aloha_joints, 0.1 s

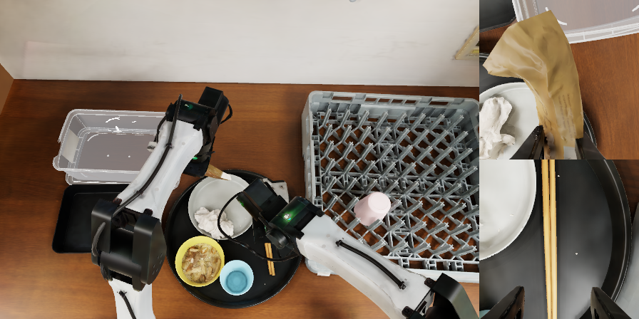R joints 45 93 67 -52 11 38, 259 -36 117, 29 1 -96, 10 -100 2, 45. L joints -18 118 106 -76 -13 -97, 399 158 146, 11 18 -98, 97 -21 7, 21. Camera 35 39 913, 44 1 -90, 2 -100 0
[-0.308, 2.058, 1.858, -1.321, -0.221, -1.689, 0.23, 0.781, 1.628, 1.176, -0.912, 0.201, 0.656, 0.48]

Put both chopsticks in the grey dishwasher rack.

[-0.224, 2.037, 1.925, -1.331, -0.238, -1.491, 0.06, 0.788, 1.660, 1.141, -0.869, 0.174, 0.630, 0.46]
